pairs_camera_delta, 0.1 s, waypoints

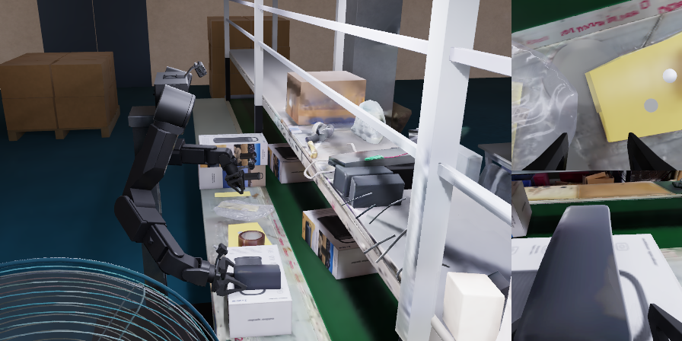R -43 342 1574, 96 23 15, 6 35 -94, 77. L -62 85 2225, 42 87 27, -12 35 -93, 43. Camera 1011, 0 -94 -34

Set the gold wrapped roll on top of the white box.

R: rotation rx=+0.4 ry=+0.1 rz=+0.2 grip=+1 | L: position x=-11 y=+3 z=+1 rotation rx=-0.8 ry=-0.7 rz=+0.9 grip=+1
